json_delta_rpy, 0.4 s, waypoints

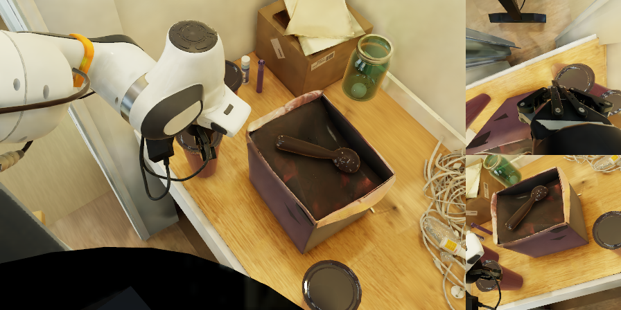R 494 263 169, 0 4 -100, 1 100 4, 2. Camera 428 -200 958, 13 48 -87, 96 -27 0

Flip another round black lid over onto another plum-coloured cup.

{"arm": {"position": {"x": 1.4, "y": -2.5, "z": 14.0}, "rotation": {"roll": -0.1, "pitch": 0.2, "yaw": 0.3}, "grip": 0.00}}
